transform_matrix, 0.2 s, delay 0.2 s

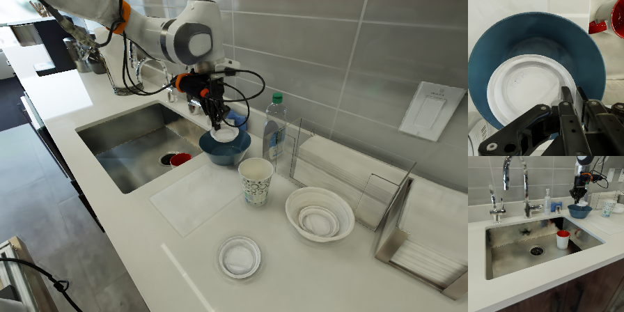R 684 24 111, 0 -1 -100, 10 99 -1, 10. Camera 237 -467 497, 58 54 -62, 66 -75 -4
matrix: -0.995 0.102 0.002 0.684 0.102 0.995 -0.005 0.024 -0.002 -0.005 -1.000 0.111; gripper: 0.010

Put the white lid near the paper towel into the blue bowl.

matrix: -0.995 0.099 0.003 0.684 0.099 0.995 -0.004 0.024 -0.003 -0.003 -1.000 0.087; gripper: 0.000
